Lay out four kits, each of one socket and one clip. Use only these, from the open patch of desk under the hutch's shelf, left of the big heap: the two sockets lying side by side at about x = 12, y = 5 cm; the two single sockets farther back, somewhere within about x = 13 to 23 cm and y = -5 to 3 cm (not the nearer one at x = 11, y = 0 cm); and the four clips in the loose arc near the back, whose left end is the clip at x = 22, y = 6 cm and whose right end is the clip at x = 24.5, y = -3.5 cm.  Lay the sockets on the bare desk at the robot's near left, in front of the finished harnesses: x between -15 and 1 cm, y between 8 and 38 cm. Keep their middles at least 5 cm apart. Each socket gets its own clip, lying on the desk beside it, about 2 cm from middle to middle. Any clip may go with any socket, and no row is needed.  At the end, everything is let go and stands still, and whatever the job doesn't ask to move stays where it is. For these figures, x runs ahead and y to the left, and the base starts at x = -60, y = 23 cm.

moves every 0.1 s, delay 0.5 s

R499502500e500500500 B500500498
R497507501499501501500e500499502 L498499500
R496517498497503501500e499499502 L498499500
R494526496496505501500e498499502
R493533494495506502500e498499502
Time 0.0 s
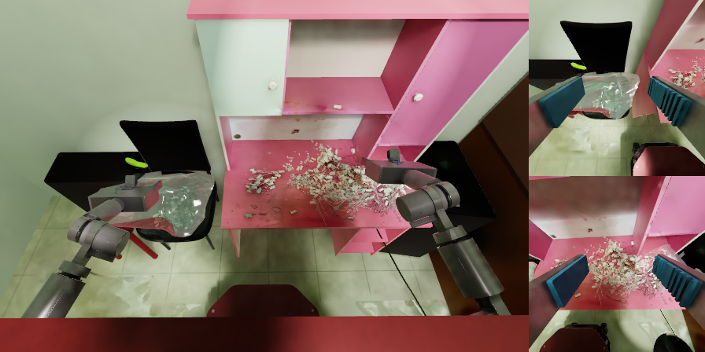C559 R593664363498567574600504499074e602625243 L410677349500567574600499501074e405628228 E500558

R492539491495506502500e498499502
R493542488495507501500e497499502
R495545484494507500500e496499502
R497546482494507500500e496499503
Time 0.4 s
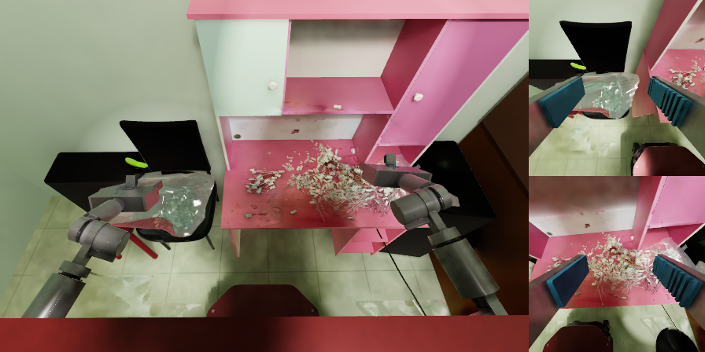C559 R592672361501570571600506493074e601625243 L410677349500567574600499501074e405628228 E500558

R499545481495507499500e496499503
R501542480496507498500e495499502
R503539479497507498500e495499502
R505536479498506498500e496499501
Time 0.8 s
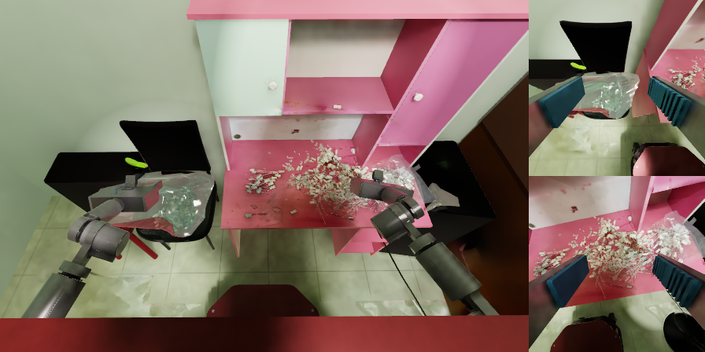C559 R589691355507577564598507481074e599625244 L410677349500567574600499501074e405628228 E500558

R507532479498505498500e497499501
R508527481498504498500e497499501
R509521485499503498500e497499501
R508516489499502499500e498499501
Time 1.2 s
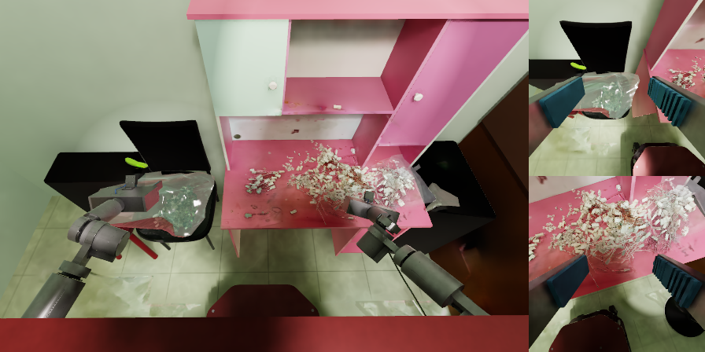C559 R589711344515581557595504468074e597625244 L410677349500567574600499501074e405628228 E500558

R506511492500502499500e499499501
R504505497e500499501
R502500501e500500501
R501498503
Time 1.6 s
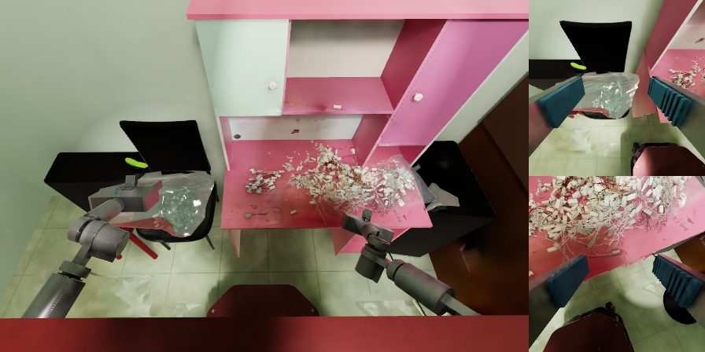C559 R593723335521582553592501461074e595625244 L410677349500567574600499501074e405628228 E500558

R501498503
R501498503
R501498504
R501499503
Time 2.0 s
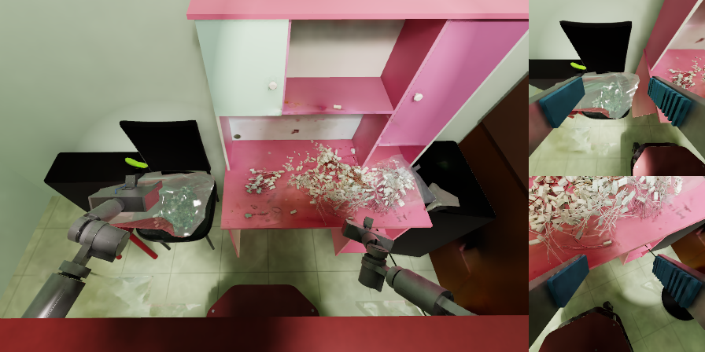C559 R594727332523582552591500460074e595625244 L410677349500567574600499501074e405628228 E500558

hold
hold
hold
B504497505
B508494511
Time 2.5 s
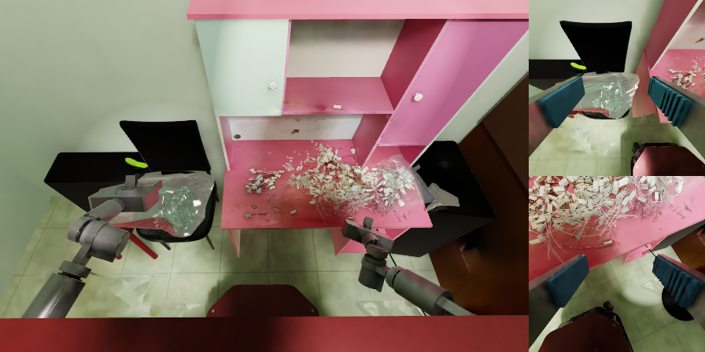C559 R594727332523582552592500460074e595625244 L410677349500567574600499501074e405628228 E500558

B512491515
B514489517
B515489518
B515489518
B515489518
B515489518
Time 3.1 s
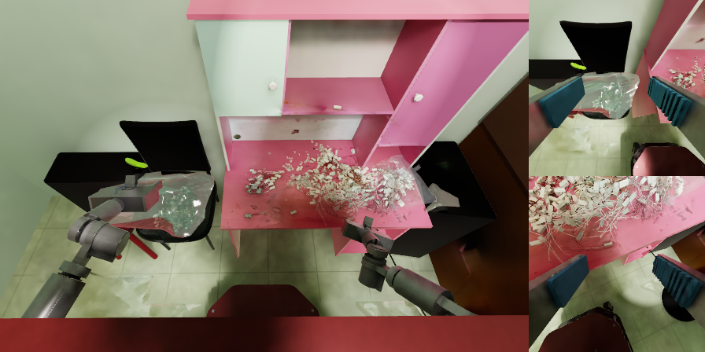C559 R594727333523582552592500460074e595625245 L410677349500567574600499502074e406628228 E500558

B515489518
B515489518
B515488518
B514488519
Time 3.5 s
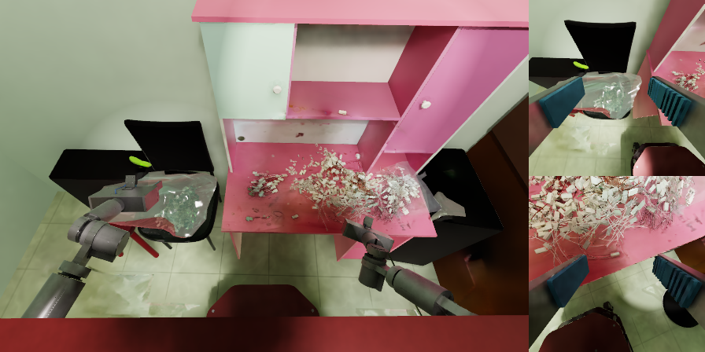C557 R593723341522582552592500460074e594621253 L409674356499567574600499502074e405625235 E500558

B514488519
B514489519
B515489518
B515489518
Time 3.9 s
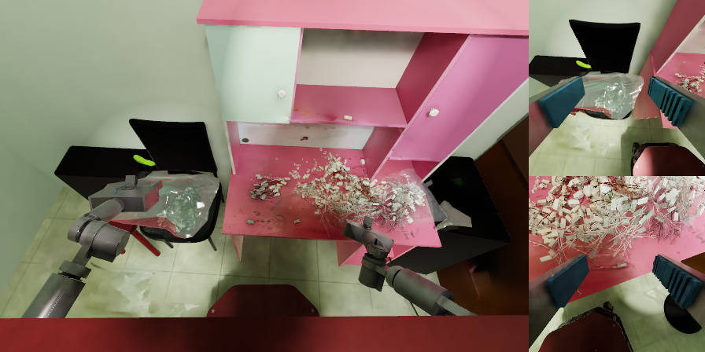C557 R592720336523582552592500460074e592618247 L408671352500567574600499501074e403621231 E500558

B515488518
B515488518
B515488518
B515489518
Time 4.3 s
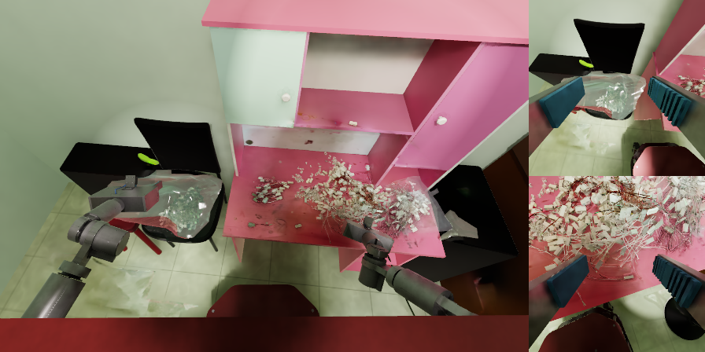C557 R591726333523582552592500460074e592624245 L407676349500567574600499501074e402627228 E500558

B515489518
B514489518
B514489518
B514488519
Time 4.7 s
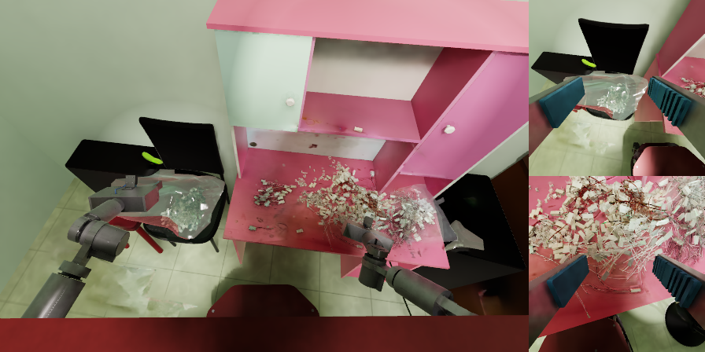C557 R595722337522582553592500461074e596621249 L411673352499567574600499502074e407624231 E500558

B514488518
B515488519
B515489518
B515489518
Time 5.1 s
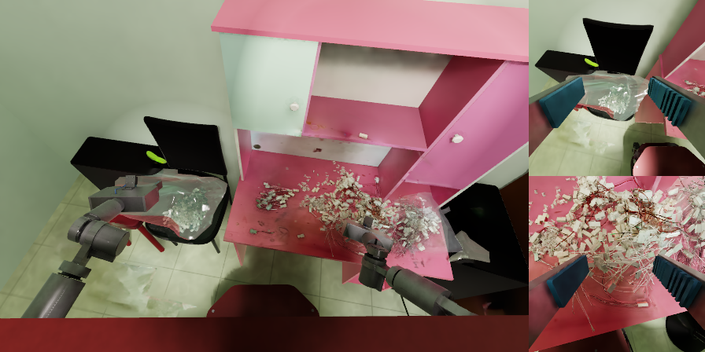C558 R591724339523582552591500459074e591623251 L407675357500567574600499500074e402626236 E500558

B515489518
B514488519
B514488519
B514488519
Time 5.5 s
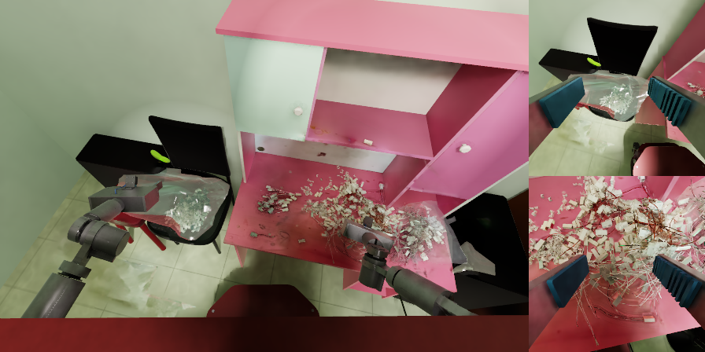C557 R589720342523582552592500460074e589618254 L404670358500567574600499501074e400621237 E500558

B515489518
B515489518
B515489518
B515488518
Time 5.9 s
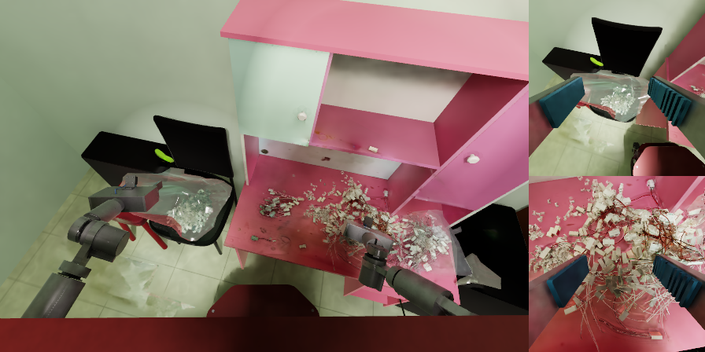C557 R591724339523582552592500460074e591622251 L406674355500567574600499502074e402625234 E500558

B514488518
B514488518
B514489518
B514489518
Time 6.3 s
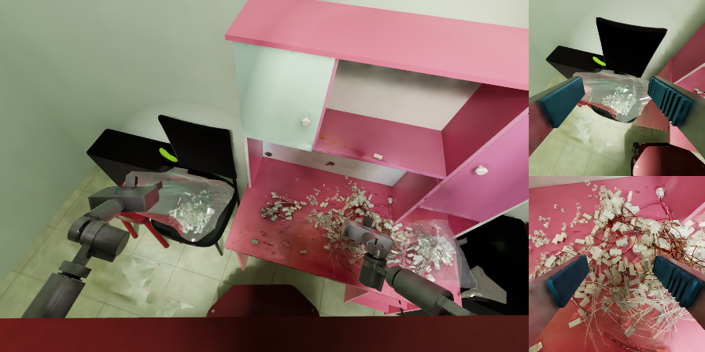C558 R587726335523582552592500460074e588624246 L403676351500567574600499501074e398627230 E500558

B515489519
B515488519
B515488519
B515488518
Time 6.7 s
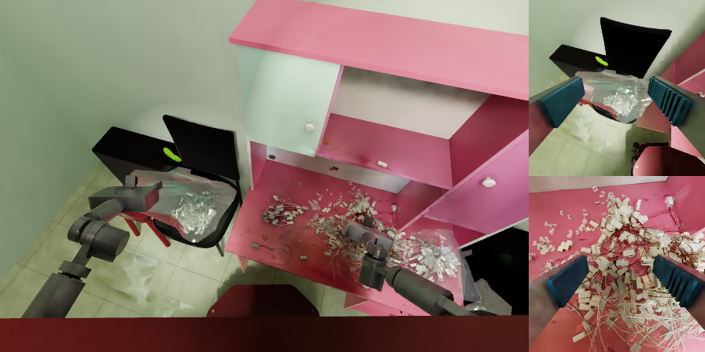C558 R590724334522582553592500461074e591622246 L405675349499567574600499502074e402626227 E500558

B514488518
B514489518
B514489518
B514489518
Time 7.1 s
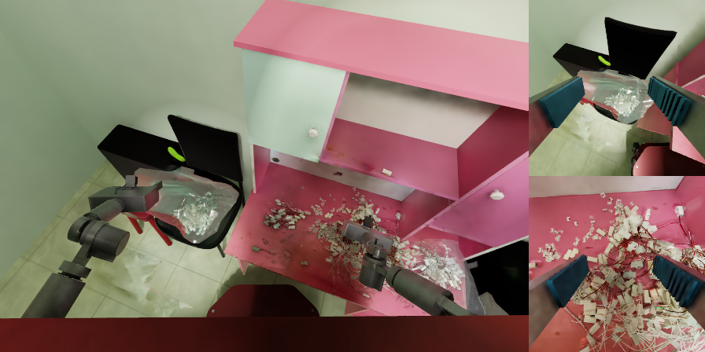C558 R589727334523582552592500460074e590625246 L405677350500567574600499502074e401628229 E500558

B514488518
B514488518
B515488518
B515488519
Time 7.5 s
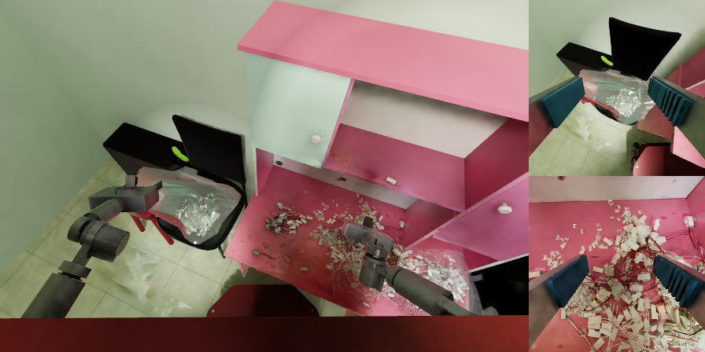C558 R590725340523582552592500460074e590623251 L405676356500567574600499501074e401626235 E500558

B515489518
B514489518
B514489518
B514488518
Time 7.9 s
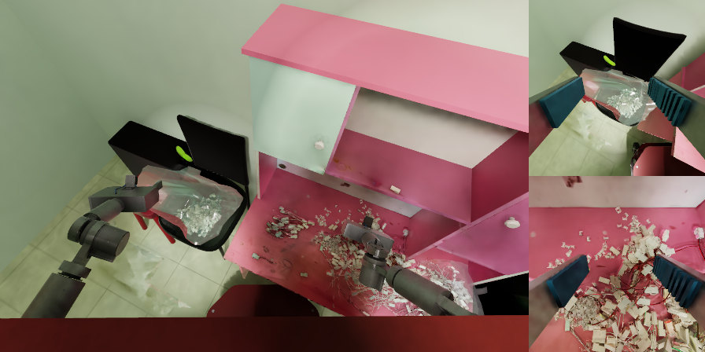C558 R591724338523582552592500460074e592622250 L406675354499567574600499502074e403626232 E500558

B510491513
B506494508
hold
hold
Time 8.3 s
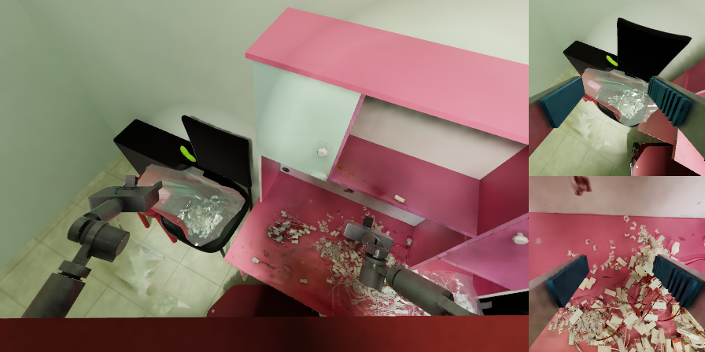C558 R590725339523582552592500460074e590624251 L405676356500567574600499501074e401627234 E500558

hold
hold
hold
R498503504501501499500
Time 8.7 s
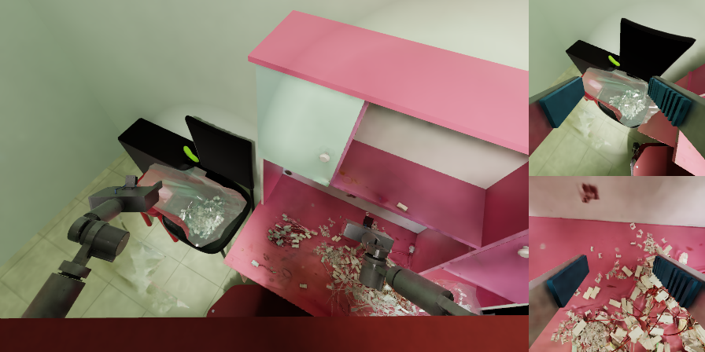C557 R589725339523582552592500460074e590623251 L404675354499567574600499502074e401626233 E500558

R496507508503501498500
R493508511504500498500
R494508511504500498500
R493507512504500497500
R493506512504500497500
R493510510504501498500 L500503499
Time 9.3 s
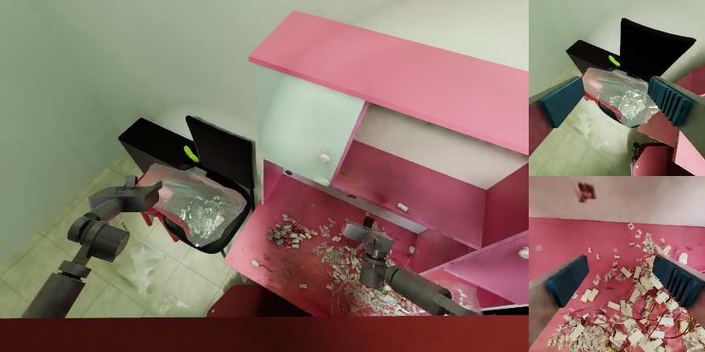C557 R589727340525581554591500458074e586622254 L405675354500567574600499502074e400626233 E500558

R495510510504501498500 L500500500
R495510510504502498500 L501498500
R496510510504502498500 L501495499
R495509509504501498500 L500494499
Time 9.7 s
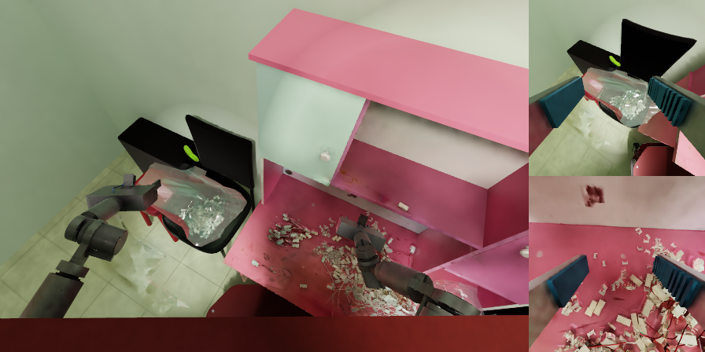C557 R586723344528576558590500457074e576616259 L404669354500567574600499501074e399623234 E500558

R496509508503501498500 L500493499
R497508507503501499500 L500492499
R497506506503501499460 L500493499
R497506505502501499460 L500492499
